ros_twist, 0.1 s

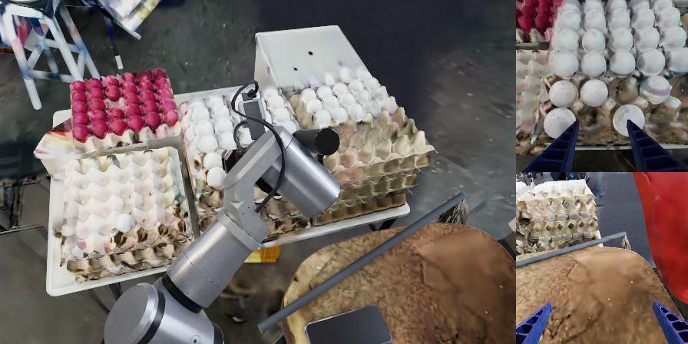R 334 -318 272, 92 26 -29, 26 -97 -3, 103. L 615 267 335, 65 28 -70, 39 -92 0, 52. Camera 126 224 953, 60 2 -80, 12 -99 6

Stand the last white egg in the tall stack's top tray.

right_twist: {linear: {x: 0.000, y: 0.000, z: 0.000}, angular: {x: 0.00, y: 0.00, z: 0.00}}
right_gripper: {position: 0.103}
left_twist: {linear: {x: -0.018, y: 0.043, z: 0.000}, angular: {x: 0.00, y: 0.00, z: 0.00}}
left_gripper: {position: 0.052}
